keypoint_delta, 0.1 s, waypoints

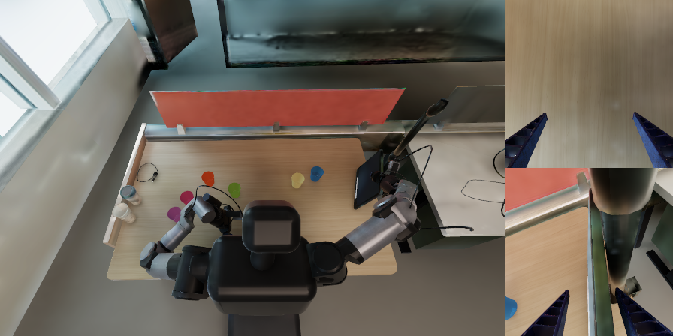R 648 1073 647, 14 59 79, 94 17 -29, 55. L -123 1178 400, 46 89 2, 4 0 -100, 103. Camera 1294, -2 84 54, 100 3 0

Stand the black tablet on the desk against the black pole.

R497489491496500502504502499 L500500500500500500501500500
